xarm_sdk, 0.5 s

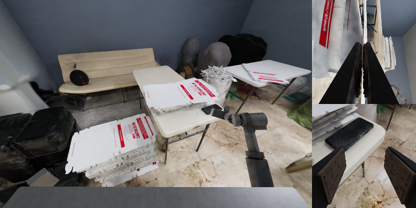R 591 -441 113, 72 -37 -59, -46 -89 0, 44. L 390 635 -174, 87 -49 -6, 4 -6 100, 1. Base. Camera 80 0 619, 77 0 -63, 0 -100 0
right.set_servo_cartesian([590.6, -440.9, 113.2, 179.6, -54.1, -26.9])
right.set_gripper_position(478)
left.set_servo_cartesian([389.5, 634.9, -173.7, 93.4, -1.8, 60.5])
left.set_gripper_position(16)
base.move(0.0, 0.0, 0.0)

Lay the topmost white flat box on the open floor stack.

right.set_servo_cartesian([590.7, -440.9, 110.1, 179.6, -54.1, -26.9])
right.set_gripper_position(476)
left.set_servo_cartesian([390.3, 637.5, -172.7, 93.5, -2.2, 60.6])
left.set_gripper_position(0)
